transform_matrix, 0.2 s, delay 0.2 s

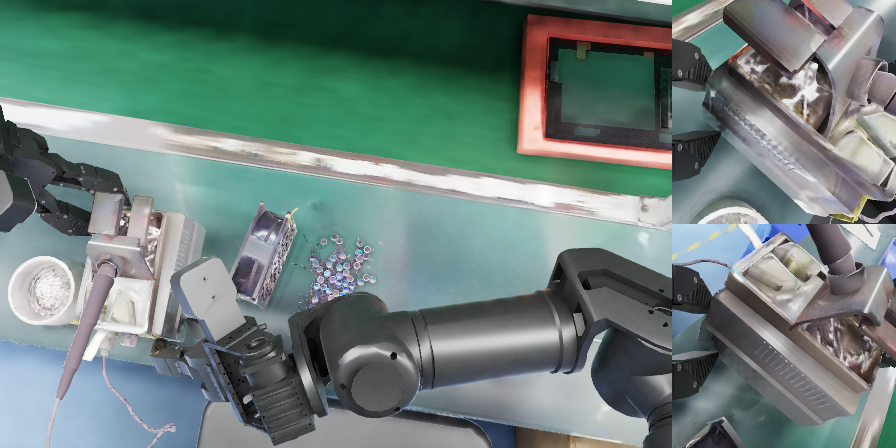R 209 240 92, 9 60 -80, 66 -63 -40, 38. L 352 362 87, -7 -50 -86, -68 66 -33, 38. Camera 203 43 924, 21 3 -98, 16 -99 0
right matrix: 0.745 0.661 0.088 0.209 0.492 -0.634 0.597 0.240 0.450 -0.401 -0.798 0.092; gripper: 0.038
left matrix: -0.731 -0.679 -0.067 0.352 -0.564 0.657 -0.501 0.362 0.384 -0.329 -0.863 0.087; gripper: 0.038

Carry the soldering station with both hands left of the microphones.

right matrix: 0.754 0.644 0.130 0.228 0.446 -0.647 0.619 0.248 0.482 -0.408 -0.775 0.059; gripper: 0.035
left matrix: -0.741 -0.664 -0.102 0.338 -0.527 0.668 -0.525 0.348 0.417 -0.336 -0.845 0.044; gripper: 0.034
